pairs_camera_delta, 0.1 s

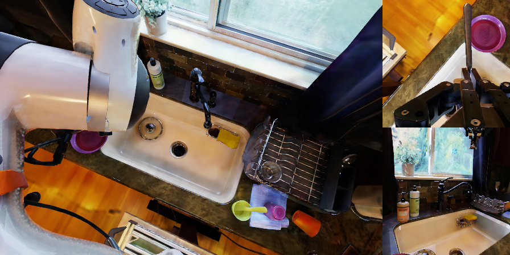R -245 -9 499, -45 41 80, -30 -91 30, 7. Camera 912, 1 -33 -94

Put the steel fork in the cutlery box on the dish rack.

position x=+113 y=-50 z=+50 rotation rx=+5.3 ry=+11.0 rz=+4.1 grip=-7
